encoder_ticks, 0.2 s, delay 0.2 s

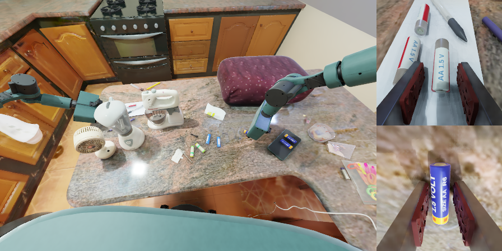R joints 34 86 116 86 135 -37 -18, 529 -254 15, 1 1 -100, -89 46 0, 18. L joints -7 24 13 -80 -150 53 86, 592 417 19, 28 -77 -57, -94 -34 0, 27. Base. Head 5 57. Camera 212 7 523, 55 4 -84, 9 -100 1
2430,3026,3370,3025,3584,1625,1849,18,1965,2318,2199,1134,336,2647,3021,27,0,0,2048,2101,2699

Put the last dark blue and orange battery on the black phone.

2447,3020,3379,3027,3585,1602,1845,4,1880,2284,2196,1096,377,2697,2927,25,0,0,2048,2101,2698
